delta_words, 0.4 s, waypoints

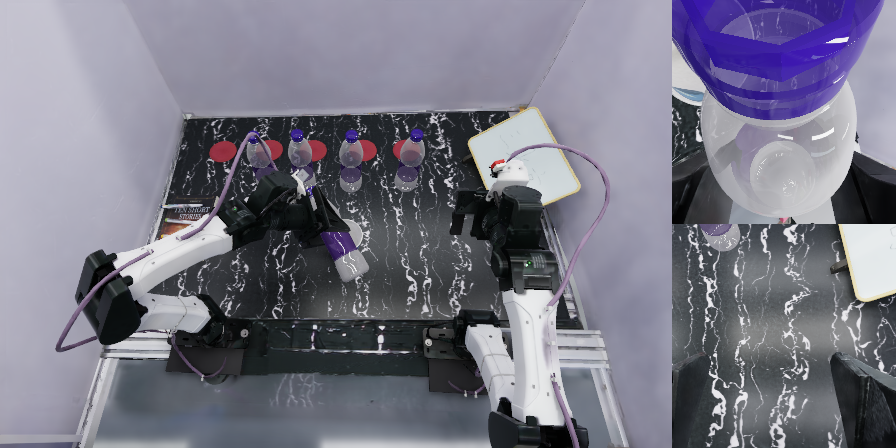R 284 710 424, 3 51 86, 100 0 -3, 91. L -25 764 414, 73 60 33, 62 -78 7, 58. Camera 958, -3 87 49, 100 3 0

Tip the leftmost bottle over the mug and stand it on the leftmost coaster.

R right 0 tipaway 0 L left 62 up 7 away 41 tipaway 12 ccw 1 tipleft 9 close 40
